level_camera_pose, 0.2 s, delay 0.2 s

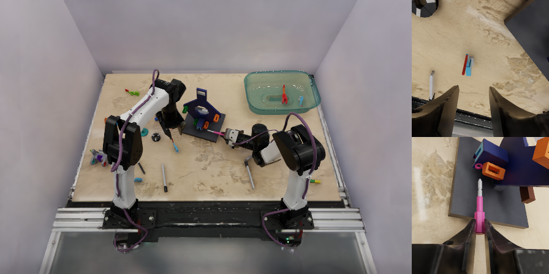R 79 909 515, -87 22 43, 27 -51 82, 12. L -130 857 490, -6 100 0, 87 6 48, 41. Camera 954, 0 87 48, 100 0 0
R520727379413522543527449582012 L467714372494600500587506548041

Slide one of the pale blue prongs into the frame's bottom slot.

R520727379413522543528449582000 L465714368513596476587501550040
